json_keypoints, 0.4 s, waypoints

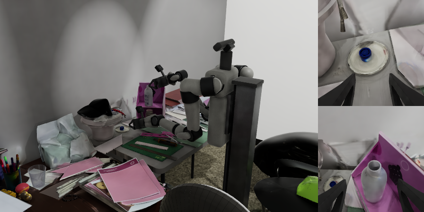R 536 -112 300, 92 -2 -40, -2 -100 0, 68. L 577 58 61, 92 -9 -38, -16 -97 -18, 45. Camera -665 1463 871, 56 -76 -34, -81 -59 0
{"right": {"points": [426.2, -109.7, 347.5, 537.3, -68.2, 299.6, 535.1, -156.6, 299.4]}, "left": {"points": [466.4, 68.4, 106.3, 571.7, 26.7, 55.2, 582.3, 89.3, 66.5]}}

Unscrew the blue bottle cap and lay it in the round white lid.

{"right": {"points": [418.1, -110.9, 360.4, 526.9, -64.5, 311.2, 528.1, -154.2, 311.1]}, "left": {"points": [455.0, 67.8, 113.5, 560.7, 26.6, 62.5, 570.9, 89.9, 74.1]}}
